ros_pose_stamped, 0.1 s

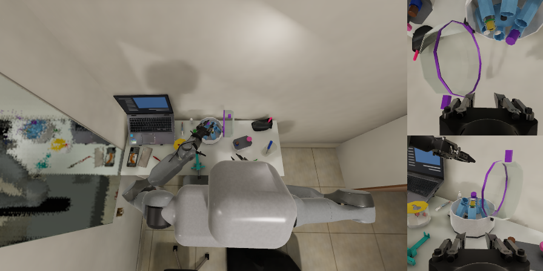R 312 -132 192, 75 50 -42, 56 -83 0, 38. L 512 23 281, 79 -48 -39, 46 88 -15, 37. Camera 29 41 1296, 36 2 -93, 2 -100 -2
right_pose: {position: {x: 0.3116, y: -0.1317, z: 0.1920}, orientation: {x: -0.807, y: -0.245, z: -0.515, w: 0.156}}
right_gripper: {position: 0.0376}
left_pose: {position: {x: 0.5125, y: 0.0229, z: 0.2805}, orientation: {x: 0.157, y: 0.819, z: -0.192, w: 0.518}}
left_gripper: {position: 0.0373}

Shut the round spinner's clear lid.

right_pose: {position: {x: 0.3117, y: -0.1316, z: 0.1921}, orientation: {x: -0.807, y: -0.245, z: -0.515, w: 0.155}}
right_gripper: {position: 0.0379}
left_pose: {position: {x: 0.5090, y: -0.0180, z: 0.3011}, orientation: {x: 0.133, y: 0.813, z: -0.168, w: 0.541}}
left_gripper: {position: 0.0383}
